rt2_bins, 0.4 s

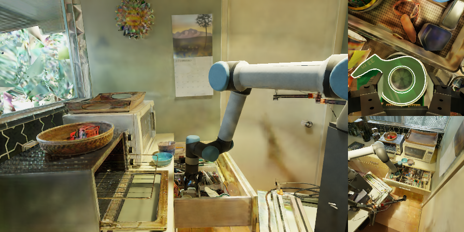R 561 -357 -143, 5 4 -100, -87 -50 -7, 51. Camera 512 642 496, 13 -97 -21, -99 -12 -4

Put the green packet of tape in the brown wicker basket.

0 125 128 175 128 128 128 223
